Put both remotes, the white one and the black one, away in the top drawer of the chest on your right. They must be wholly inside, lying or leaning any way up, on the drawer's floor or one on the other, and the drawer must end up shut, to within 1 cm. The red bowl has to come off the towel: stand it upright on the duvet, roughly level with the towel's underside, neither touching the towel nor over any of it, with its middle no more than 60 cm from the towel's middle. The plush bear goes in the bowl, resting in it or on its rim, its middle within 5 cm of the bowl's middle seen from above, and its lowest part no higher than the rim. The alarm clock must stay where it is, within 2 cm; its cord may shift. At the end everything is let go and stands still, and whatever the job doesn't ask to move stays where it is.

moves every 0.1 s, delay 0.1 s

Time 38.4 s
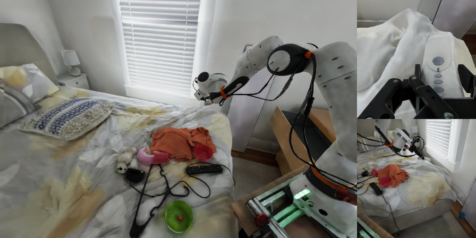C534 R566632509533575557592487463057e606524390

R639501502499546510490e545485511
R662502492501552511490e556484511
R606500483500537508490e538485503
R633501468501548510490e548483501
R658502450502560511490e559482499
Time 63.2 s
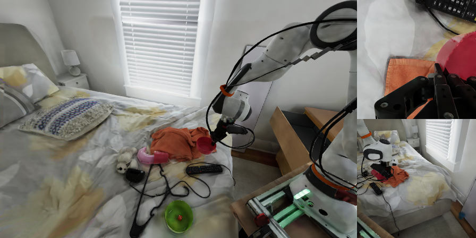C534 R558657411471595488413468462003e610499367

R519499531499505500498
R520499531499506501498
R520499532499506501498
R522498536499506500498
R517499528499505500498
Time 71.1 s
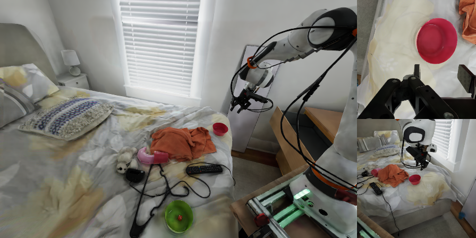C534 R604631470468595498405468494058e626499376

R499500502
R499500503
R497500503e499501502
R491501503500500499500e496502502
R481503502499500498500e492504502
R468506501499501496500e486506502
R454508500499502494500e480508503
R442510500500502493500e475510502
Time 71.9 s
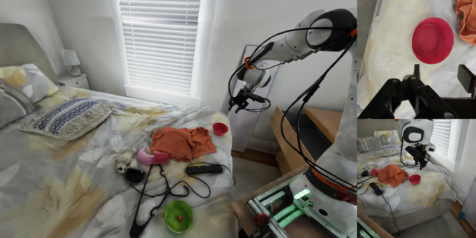C534 R599631470470595497405469493058e624500376

R431511499501503492500e471512502
R422513496502503492500e467514501
R413514492503504492500e464516499
R405514487504504493500e461518497
R398514480505504494500e459520494
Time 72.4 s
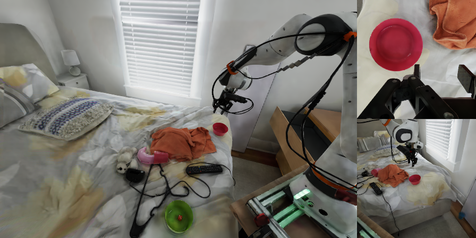C534 R570635467478598498403478493058e613504375

R392514473505504496500e457521491
R388514465506504497500e456522488
R385514456506505499500e456523485
R384513447506505501500e457524482
R385512438506505503500e459524479
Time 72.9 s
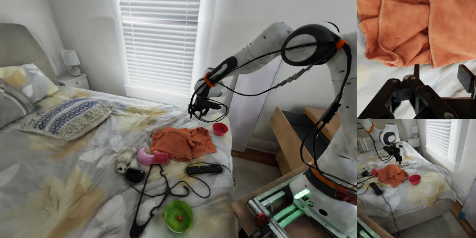C534 R527639452483598505402483493058e597510370

R389512430506504504500e461524477
R395511424505504506500e463524475
R402510419503504507500e466523474
R410509417502504508500e469523473
R419507417501504508500e472522473
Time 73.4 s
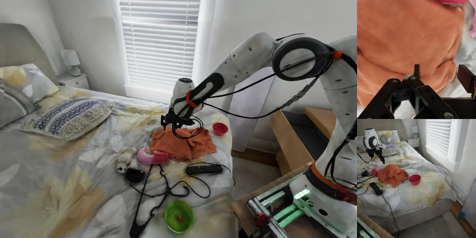C534 R486643421477597511403478494058e583518360

R428506419500504508500e476520474
R438505424499504508500e479518476
R449504433499503508500e483516479
R459503445499503507500e487514483
R470502458499503505500e490511487
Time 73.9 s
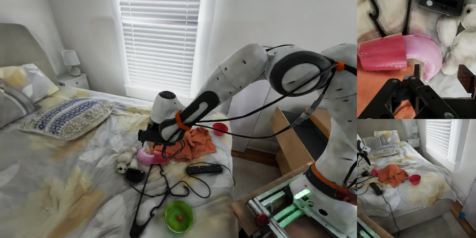C534 R461646388468594511405469495058e575524351

R480501474499503504500e493508492
R488500489499502503500e496505497
R493499498
R496499501
R497498501
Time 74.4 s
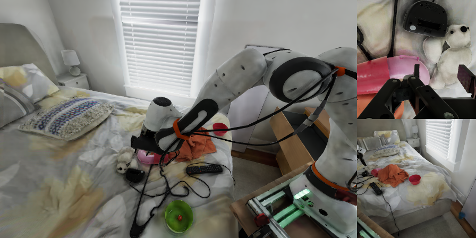C534 R455646379466593510406466496058e573526347

R497499501
R498499501
hold
hold
hold
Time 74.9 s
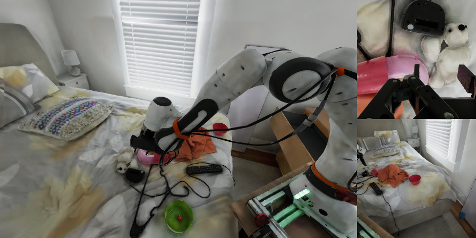C534 R454646380465593510406465497058e573527347

hold
hold
R494514502500499500505
R488527504500499500505
R483539506499498500500
R479547508499497500500
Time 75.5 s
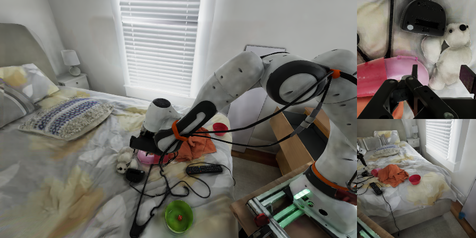C534 R454648380465593510406465498063e572528348

R476549510500496500500
R475548511500495500500
R476543509501495500500
R478538506501495500500
R481531504501496499500
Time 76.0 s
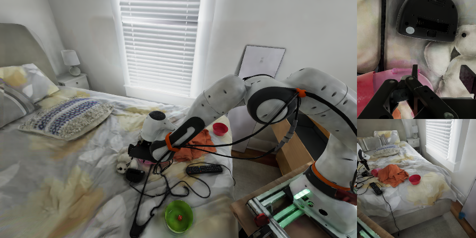C534 R447666383464593509407464498063e566547351

R483527502501496499500
R486522502501496499500
R487519502501496499500
R489517501501496498500
R490515501501496498500
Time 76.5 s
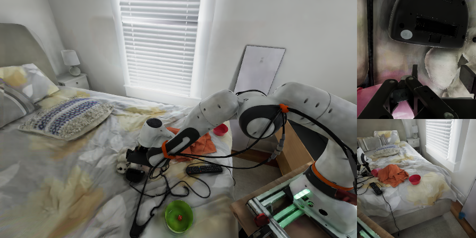C534 R443676384463593509407463497063e565561352

R491513500501496498500
R492512500501496499500
R493511499501496498500
R494511498501496498500
R495510498501496498495
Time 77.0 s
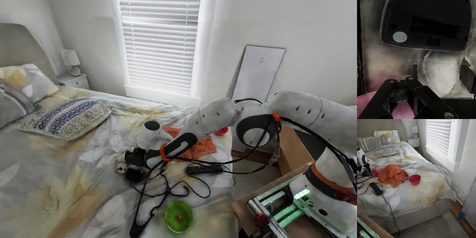C534 R440680385463593509407463497063e565569351

R495509498501496498495
R497508498501496498493
R499507498501496498500
R501507498501496498500
R503507497501496497500
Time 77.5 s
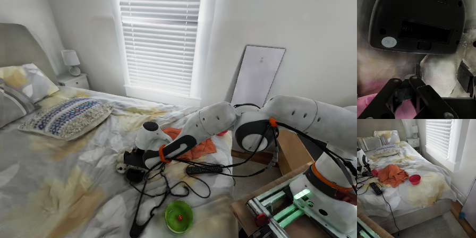C534 R438681385463592509407463498056e565574351

R503507497501496497500
R504507497501496497500
R504507497501496497500
R504507497501496497500
R504506497501496497500
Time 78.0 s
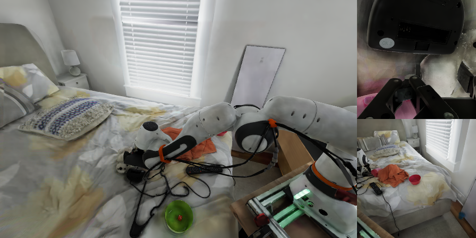C534 R438681385463592509407463497056e565575351

R504506497500497498500
R504506497500498498460
R504506498500498498460
R504506498500499498460
R504506498500499498460
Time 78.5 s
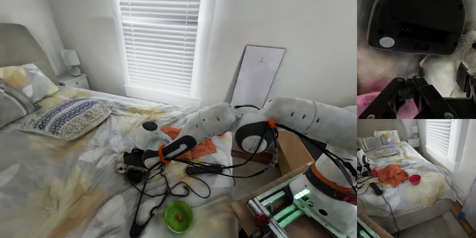C534 R438681385463593508407464495049e566575351

R504505498500499498460
R504505498500499498460
R504505498
R504505498
R504505498
R504505498
R504502498
R503499498
R503492499
R503485500
R503470502
R504456503
R507434504
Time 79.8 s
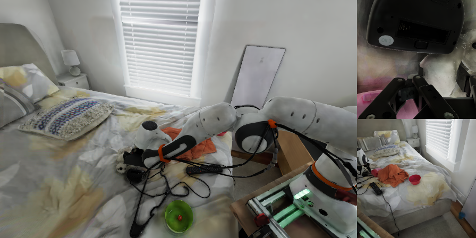C534 R437680386463593508407464494049e566573351

R511418503
R520408500
R523430497499499497490
R531431494499499496490
R540433492499499496490
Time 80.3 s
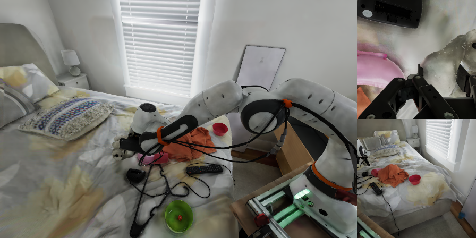C534 R436656388462592509408462494049e566554352

R546427492499499497490
R542441493499500497490
R536458493
R529477492
R523489493
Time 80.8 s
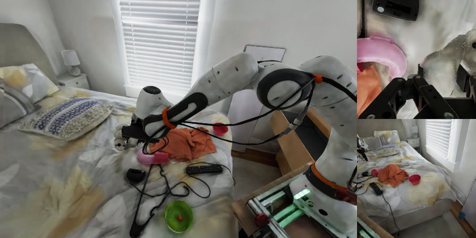C534 R442638388463593509407464494049e570534352

R518492494
R514492496
R512495496
R510500497
R507505498
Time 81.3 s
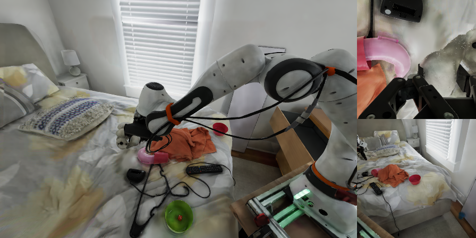C534 R446634387464593509407464494049e573529351

R504506499
R500505500
R498503500
R496501501
R496500501
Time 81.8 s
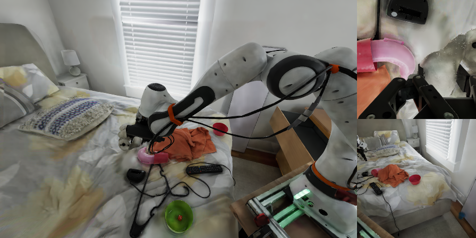C534 R448635386465593508406465494048e574527351

R496500501
R496500501
R496500501
R496500501
R496501501
R497502501
R498502500
R498503500
R499503500
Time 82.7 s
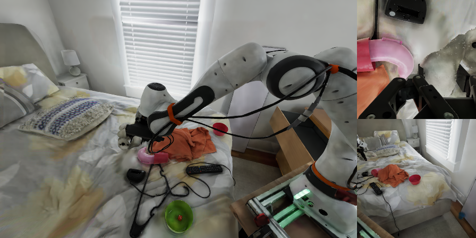C534 R448635386464593508407465494048e574527351

R499502500
hold
hold
hold
hold
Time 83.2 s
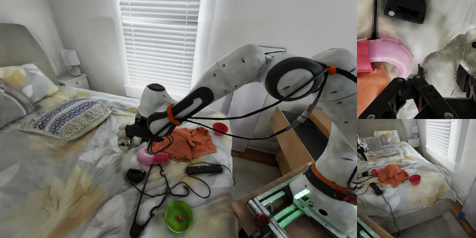C534 R447636387464593508407465494048e573528351

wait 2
R507500508e503497503
R522500530501503498490e509491511
R547500562502507496490e518481521
R580500595503511494490e531470532
R572498578503508494490e529470525
R598494589505510493490e540460527
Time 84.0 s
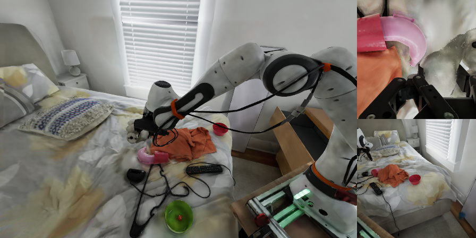C534 R457638405468594511406467501048e577526358

R626492592505513492490e551451526
R605492565504510493490e543456516
R634492570504513492490e555451516
R597492538503508495490e541461506
R628493543502512493490e552455505
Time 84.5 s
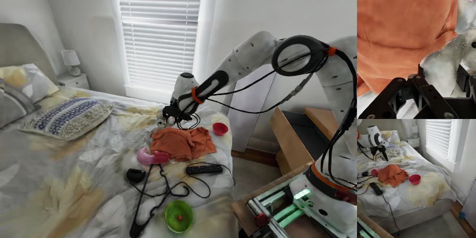C534 R494638439478596518404476515048e590516369

R658494542501515492490e563451503
R630493529502511493490e553459499
R647493521501512493490e560456494
R650493504500513494490e561457486
R613493492500509496490e547465484
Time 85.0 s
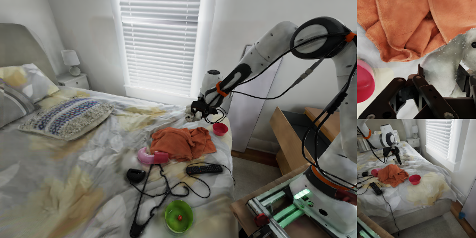C534 R542639458491597520406485531048e608506374

R615493484500510496490e548465480
R606493476500509496490e544468476
R597494472499509496490e540471475
R575493473500507498490e532476477
R544492477501504499490e521482480
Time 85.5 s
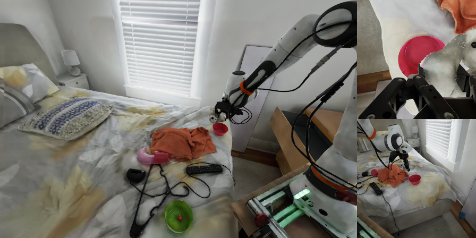C534 R583640457500598518411492544048e622497372

R520491482
R508492486
R504493489
R504495490
R504495490
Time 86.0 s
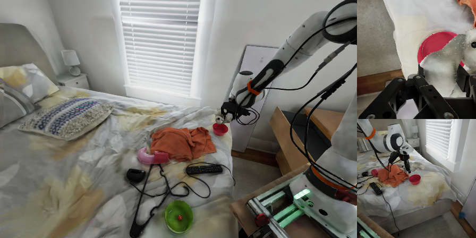C534 R590639454501598517412493546048e626495369

R504495491
R503496494
R503497497
R502499500
R502500502
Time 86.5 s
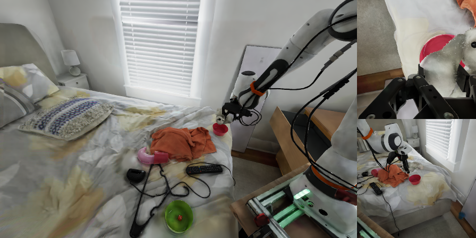C534 R591638451501598519411492546048e627493367

R501501503
R501502503
R500502502
R499502502
R499502502
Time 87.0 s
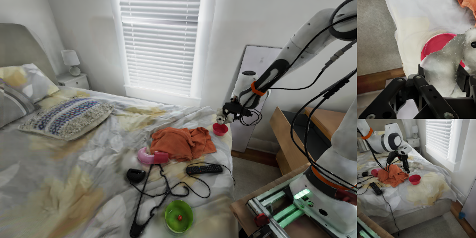C534 R592637452501598519412492546048e628493367

R499502502
R499502502
R499502502
R499502502
R499502502
R499502502
R499501502
R499501502
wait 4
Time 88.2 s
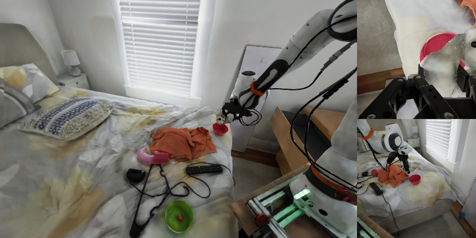C534 R591638452501598519412492546048e627493367

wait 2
R500515499
R500530499
R500533499
R499542500
R498545501
R497538502
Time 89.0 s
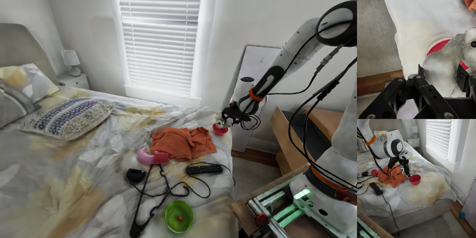C534 R592647451501598519411492546048e625498373

R497535503
R497531503
R497525504
R498520503
R498514503
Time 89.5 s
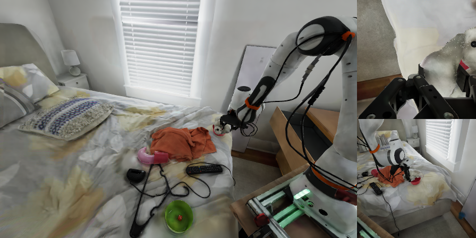C534 R592660451501598518411492546048e620505381

R498509503
R499504502501501500514
R501501501501501500509
R502501499501501500519
R503501499501501500513
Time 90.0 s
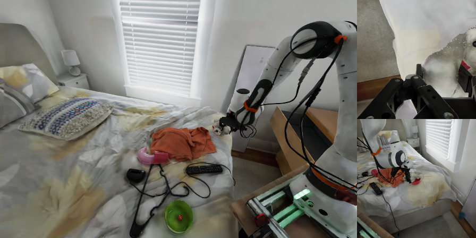C534 R592663452500598519411492546055e618508383

R502498497500501500509
R502494496
R501486495
R501478493
R501462490
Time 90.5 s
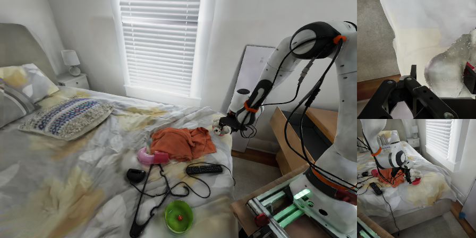C534 R592663452500598519412491546067e619507382

R502449485
R503433478
R505422473
R507418474498500499509
R508418475498500499509
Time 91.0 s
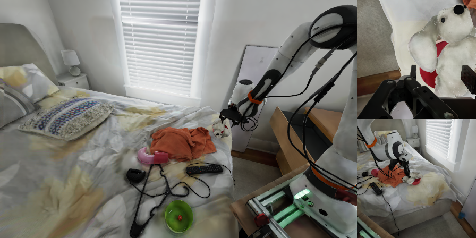C534 R590646452500598521412490547067e624498373

R509441478498499499508
R508465479
R508486480497499500500
R506497482497499500500
R505500484497499500500
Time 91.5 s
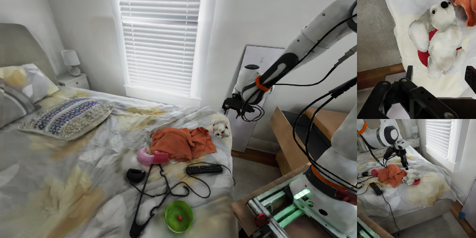C534 R591629450501598522412490547076e630489359

R504499487497499500500
R503497489
R502495493
R502495496
R501497498
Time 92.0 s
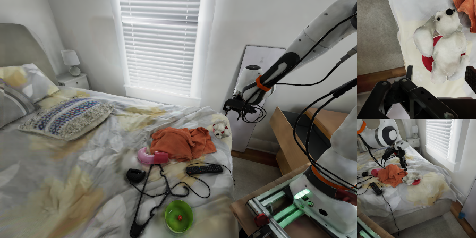C534 R592629447501598519412492546076e631488358

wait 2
R499502501
R499502501
R499502502
R499502502
R499502502
R499502502
R499502502
R499502502
R499502502
R499502502
R499501502
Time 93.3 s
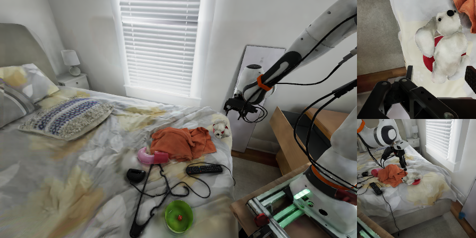C534 R592628446501598519412492546076e631488357

R499500502
R499500502
R499500502
R499500502
hold
hold
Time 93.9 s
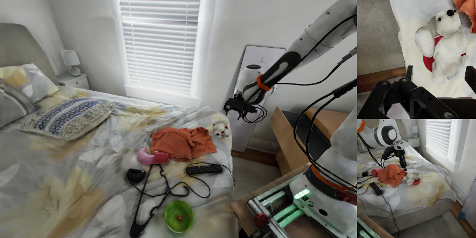C534 R592628446501598519412492546076e631488357

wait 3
R499500499e500500499
R497500497500497500500e499500499
R492501494500494500500e498500499
R487502490499490500500e497500498
R482504485499486500500e495500498
R477505481498482500500e494500497
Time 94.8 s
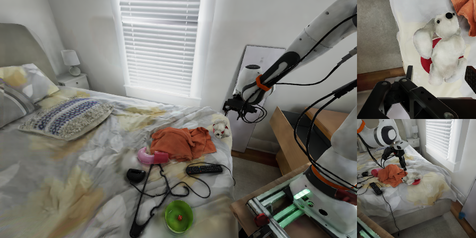C534 R590629446500598519409492542076e631488358

R474506477498478499500e493500496
R472507473498475499500e493499495
R471508469498472499500e492499494
R470508465498470500500e492499492
R470508463499468500500e491499491
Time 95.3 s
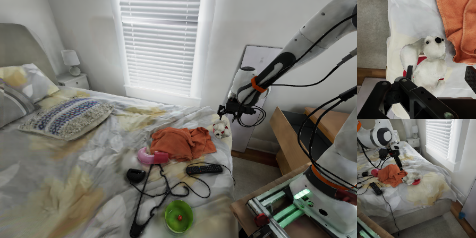C534 R580631438497599515401495515076e628488357

R470508461499466500500e491499491
R471509460500464500500e491499490
R473509459500463500500e491499490
R474509458501462500500e491499490
R476509457501461500500e491499489
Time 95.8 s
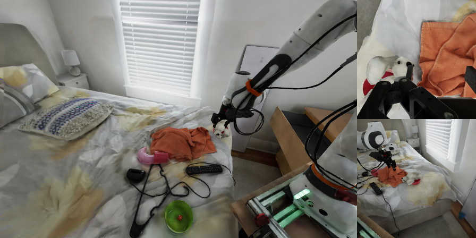C534 R566634424492599510404495472076e623488355

R478509456501461500500e491499488
R480508456502461500500e492499488
R482508456502461500500e492499488
R485508457503461500500e493499488
R487508458503462500500e493499487
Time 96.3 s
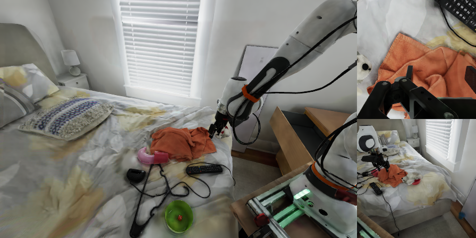C534 R556637407489599505429495430076e619489351

R490508459503463501500e493499487
R492508461503464501500e494499487
R494507463503465501500e495499488
R496507466504467501500e496499489
R498506469504469501500e496499489
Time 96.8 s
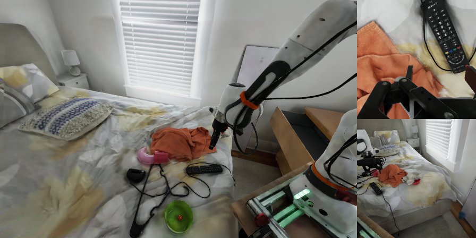C534 R549641391487599500468496405076e616489347

R500505471504472501500e497499489
R501505474503474501500e497499490
R502504477503477501500e498499491
R503503482503480501500e499499492
R504503486503484501500e499499493
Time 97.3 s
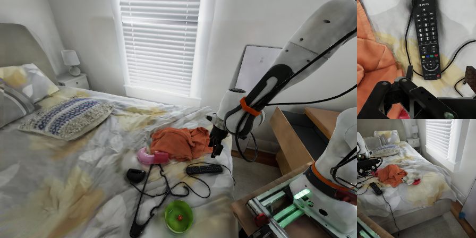C534 R547643381487599497498497400076e614489345

R504502490503487501500e500499494
R505501495503491501500e501499495
R505500499503494501500e501499496
R505500501503497501500
R505500501502498501500
